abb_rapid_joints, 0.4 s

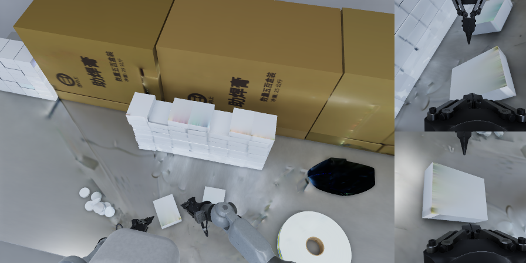R joints -27 43 -36 101 -19 1 -40, 426 16 79, 21 65 -73, 67 45 59, 2. L joints 97 -59 -17 -121 35 17 15, 339 134 80, 75 -35 -57, -66 -46 -59, 2. Camera 7 -169 1511, 50 12 -86, 22 -98 -1
T_ROB_R: MoveAbsJ [-26.9,42.5,-36.4,101.0,-18.6,1.2,-39.7], vmax, fine, tool0;
T_ROB_R: g_MoveTo 1.8;
T_ROB_L: MoveAbsJ [97.1,-58.8,-16.6,-120.9,35.0,16.6,14.8], vmax, fine, tool0;
T_ROB_L: g_MoveTo 2.2;

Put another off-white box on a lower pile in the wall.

T_ROB_R: MoveAbsJ [-27.6,43.3,-37.0,99.9,-19.4,1.5,-38.8], vmax, fine, tool0;
T_ROB_R: g_MoveTo 2.7;
T_ROB_L: MoveAbsJ [96.5,-59.5,-15.7,-119.1,35.5,16.0,14.1], vmax, fine, tool0;
T_ROB_L: g_MoveTo 2.4;
